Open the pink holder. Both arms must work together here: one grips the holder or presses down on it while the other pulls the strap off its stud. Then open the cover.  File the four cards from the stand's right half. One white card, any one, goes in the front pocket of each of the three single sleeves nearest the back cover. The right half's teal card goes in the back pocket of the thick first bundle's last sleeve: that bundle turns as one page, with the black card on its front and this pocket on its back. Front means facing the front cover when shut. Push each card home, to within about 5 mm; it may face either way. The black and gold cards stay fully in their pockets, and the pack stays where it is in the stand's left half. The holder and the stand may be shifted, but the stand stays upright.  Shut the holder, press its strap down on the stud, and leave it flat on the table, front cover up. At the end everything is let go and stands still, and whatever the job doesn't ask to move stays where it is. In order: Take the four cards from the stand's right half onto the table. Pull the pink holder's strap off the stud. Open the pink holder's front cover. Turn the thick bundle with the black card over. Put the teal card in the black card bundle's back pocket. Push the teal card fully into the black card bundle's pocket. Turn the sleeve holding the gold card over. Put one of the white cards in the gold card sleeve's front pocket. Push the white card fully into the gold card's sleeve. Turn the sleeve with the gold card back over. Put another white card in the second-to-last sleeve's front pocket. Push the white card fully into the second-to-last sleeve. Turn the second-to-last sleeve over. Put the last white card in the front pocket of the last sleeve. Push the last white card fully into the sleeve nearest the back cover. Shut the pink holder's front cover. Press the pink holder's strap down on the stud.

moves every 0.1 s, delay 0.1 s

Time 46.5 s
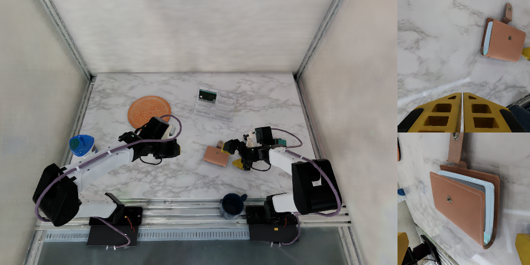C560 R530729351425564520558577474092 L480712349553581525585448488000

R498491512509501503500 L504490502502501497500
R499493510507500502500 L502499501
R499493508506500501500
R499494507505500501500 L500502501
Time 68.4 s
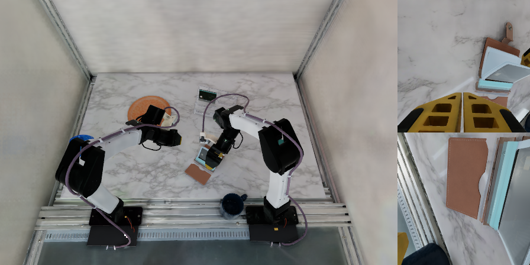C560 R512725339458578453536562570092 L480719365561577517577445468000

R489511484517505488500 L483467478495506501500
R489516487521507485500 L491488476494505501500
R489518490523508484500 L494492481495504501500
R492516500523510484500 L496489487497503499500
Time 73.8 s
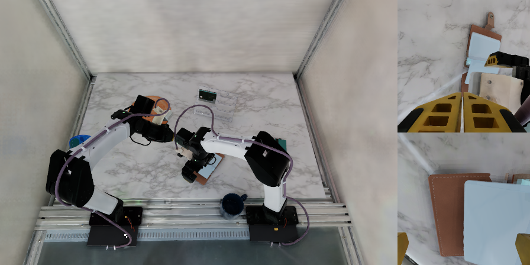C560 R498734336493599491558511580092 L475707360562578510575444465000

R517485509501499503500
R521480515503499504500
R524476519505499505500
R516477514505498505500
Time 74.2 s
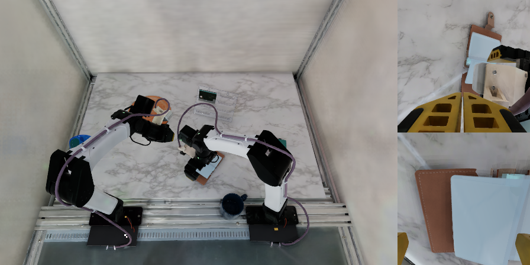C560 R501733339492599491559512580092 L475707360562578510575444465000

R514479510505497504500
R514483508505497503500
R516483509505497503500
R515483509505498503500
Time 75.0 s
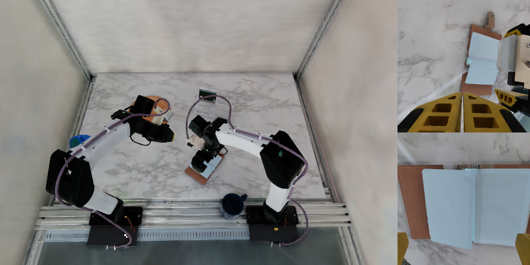C560 R507728345487599496558511581092 L475707360562578510575444465000

R510485507505498502500
R509486505504499502500
R508488503504499501500
R507489502503499501500
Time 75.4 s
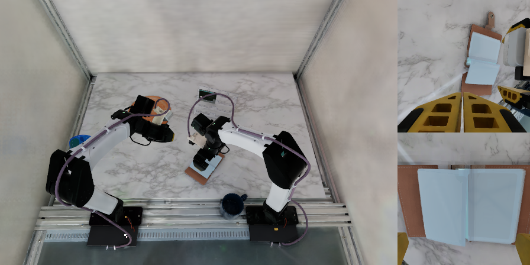C560 R508727347486599498558510581092 L475707360562578510575444465000

R507489501503499501500
R506489501503499501500
R506489501503499501500
R505490501503499501500
R505495500
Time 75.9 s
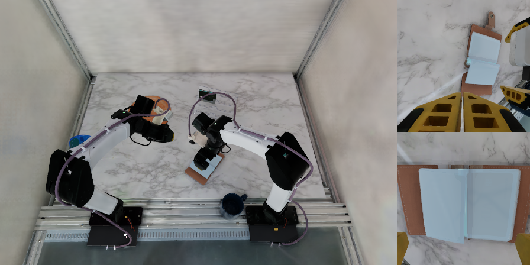C560 R508725347484599499557510581092 L475707360562578510575444465000

R504500499
R503502499
R502502500
hold
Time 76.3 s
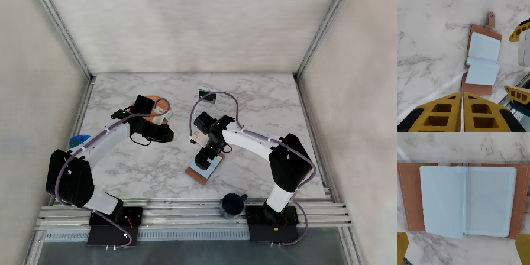C560 R509724347484599500556509582092 L475707360562578510575444465000

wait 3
R492509493496500497500
R486516487493500495500
R484519485492500494500
R481520486492501495500
R481514490494502497500
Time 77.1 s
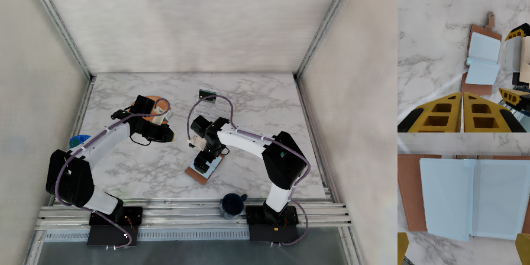C560 R508728344489599495556511582092 L475707360562578510575444465000

R482510494495502498500
R482508494496502499500
R484508494496502499500
R486505494496502500500
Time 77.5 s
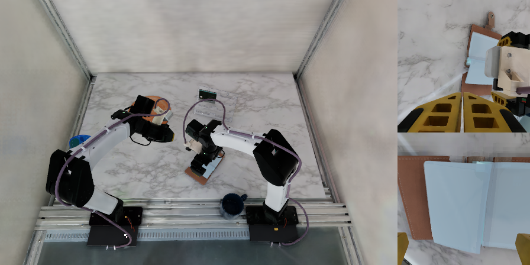C560 R506732342493599491557511582092 L475707360562578510575444465000

R487506496497501500500
R487507497
R487509497
R487510497
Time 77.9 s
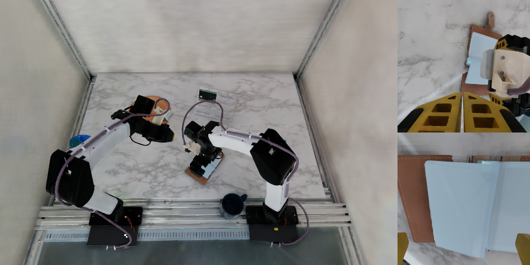C560 R506734341494599490557511581092 L475707360562578510575444465000

R487508498
R487507499
R488507499499501502500
R487506499499501502500
R487506499499501502500
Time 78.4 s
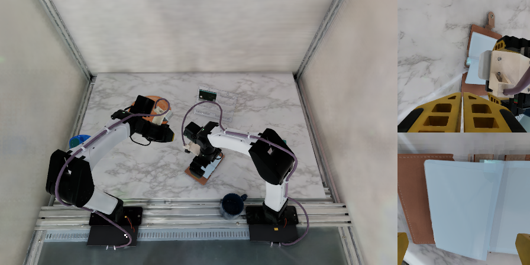C560 R506734341495599489557512581092 L475707360562578510575444465000

R489505500499501503500
R490501501500501503500
R492500501500501503500
R494500501
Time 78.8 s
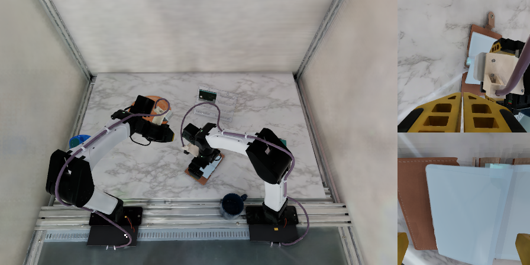C560 R504736340495599489558512580092 L475707360562578510575444465000

R495500501
R497500500
hold
hold
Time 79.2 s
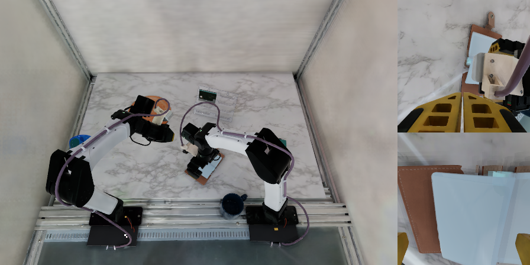C560 R503736340493599488558513580092 L475707360562578510575444465000

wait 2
R499500497
R497500493
R495500490
R494500488
R498500492
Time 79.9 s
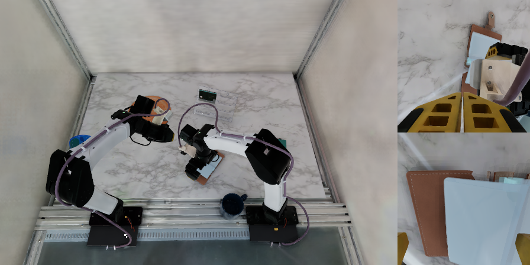C560 R500736339492599489557514581092 L475707360562578510575444465000

R501500494
R501499494
R502499494
R501499493
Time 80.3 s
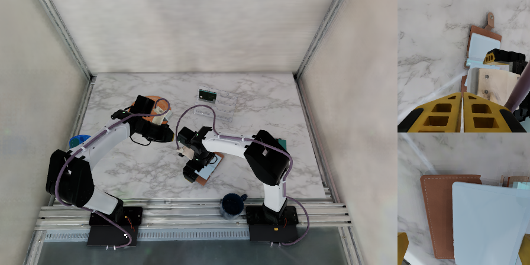C560 R498736336491599489557514581092 L475707360562578510575444465000

R501499493
R501500493
R503500495
R504499497
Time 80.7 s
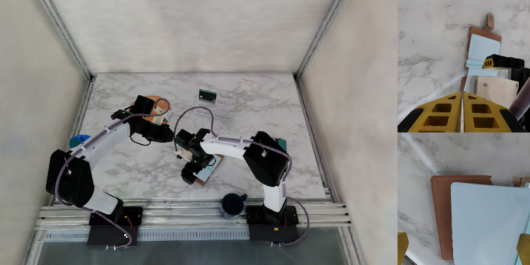C560 R497736334491599489557514581092 L475707360562578510575444465000

R506500499
R507500500
R507500500
R507500499
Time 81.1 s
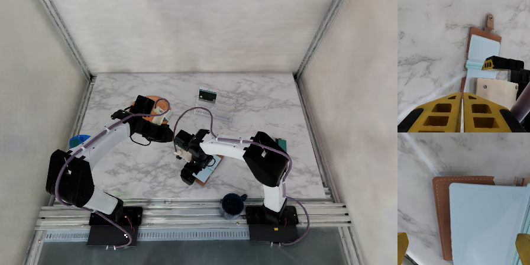C560 R496736334491599489557514581092 L475707360562578510575444465000

R507500500
R507500499
R506500499
R506500499
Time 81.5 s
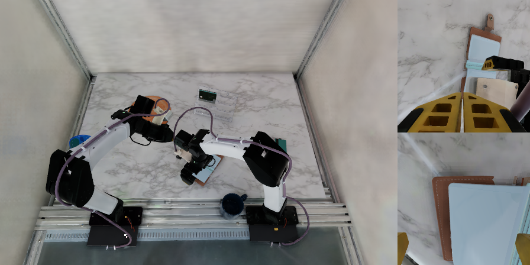C560 R496736334491599489558514580092 L475707360562578510575444465000

R506499500
R505499500
R504498500
R504498500
R503498499
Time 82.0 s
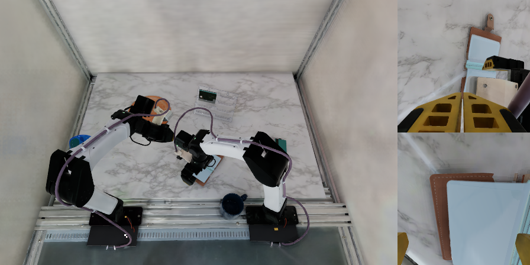C560 R497736334492599488558514580092 L475707360562578510575444465000

R502498499
R501498500
R500498500
R499498501
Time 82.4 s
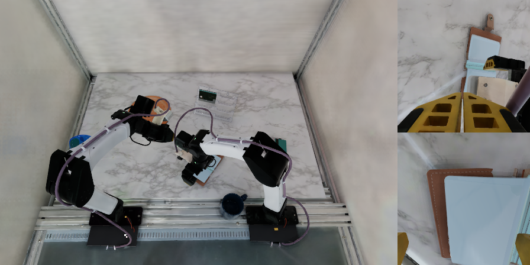C560 R498736333493599488558514580092 L475707360562578510575444465000

R499498500
R499498500
R499498500
R499498501
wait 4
R502492503
R504485506
R511478513504499503500
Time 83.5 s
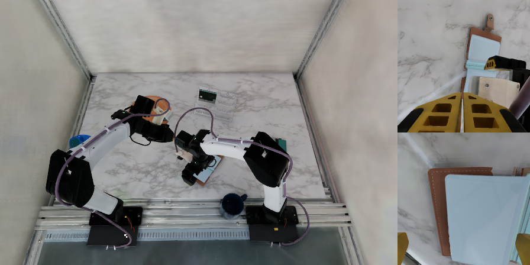C560 R498736333493599488558514580092 L475707360562578510575444465000

R517472523508499506500
R521469530511499508500
R526473529511499507500
R518487519507498503500
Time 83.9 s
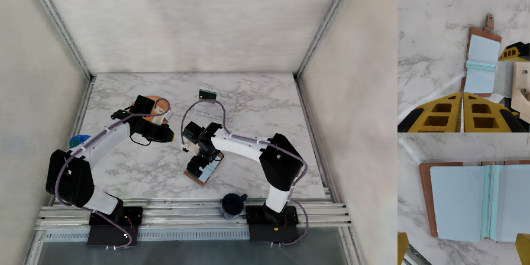C560 R503726340486599496559512580092 L474707360562578510575444465000

R509497510504497501500
R501504504501496500500
R500505502500497500500
R498504502
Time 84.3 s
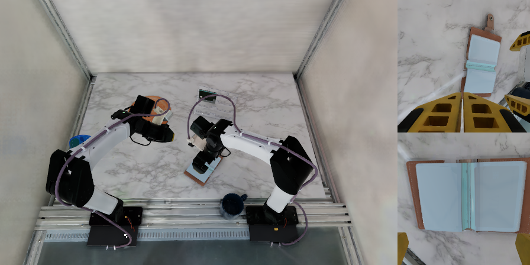C560 R507723343484599500558509581092 L474707360562578510575444465000

R498504502
R498504502
R498504502
R498504502
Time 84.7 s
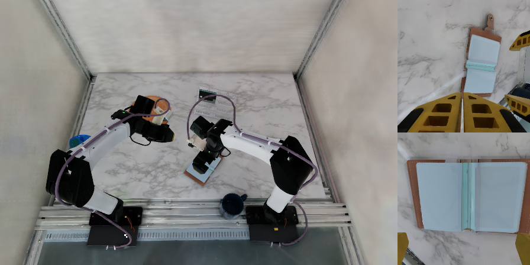C560 R507723343484599500557509582092 L474707360562578510575444465000

R499504502
R500503502
R500503502
R499503502
R499502501
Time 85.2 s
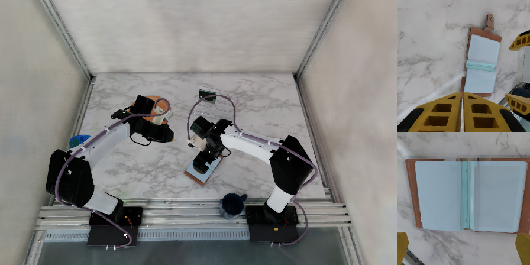C560 R508723343485599500557509582092 L474707360562578510575444465000

R498501501
hold
hold
hold
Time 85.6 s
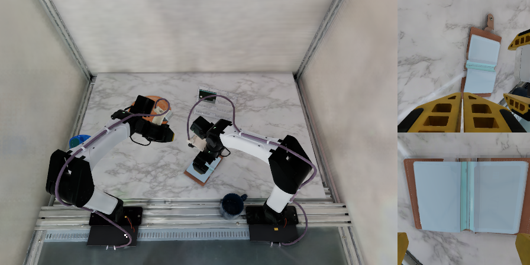C560 R507724343485599499557509582092 L474707360562578510575444465000

hold
R513495504501498499500
R527490507501496498500
R529490507501496498500
R536491505501494498500
